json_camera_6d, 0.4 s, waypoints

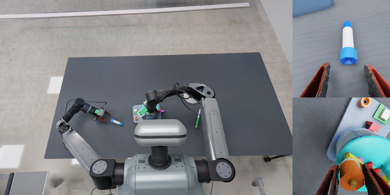R 24 94 1043, -5 39 92, -53 -79 31, 25. L -291 154 1197, 79 49 37, -36 86 -36, 42. Camera 1189, -2 -40 -92
{"right": {"position": [0.024, 0.094, 1.043], "rotation": [-0.845, 0.475, -0.245, -0.533, -0.789, 0.305], "gripper": 0.025}, "left": {"position": [-0.291, 0.154, 1.197], "rotation": [0.492, -0.157, -0.856, -0.359, 0.859, -0.364], "gripper": 0.042}}

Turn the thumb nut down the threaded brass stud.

{"right": {"position": [0.026, 0.094, 1.043], "rotation": [-0.845, 0.475, -0.246, -0.532, -0.790, 0.305], "gripper": 0.036}, "left": {"position": [-0.291, 0.154, 1.197], "rotation": [0.492, -0.157, -0.856, -0.359, 0.859, -0.364], "gripper": 0.043}}
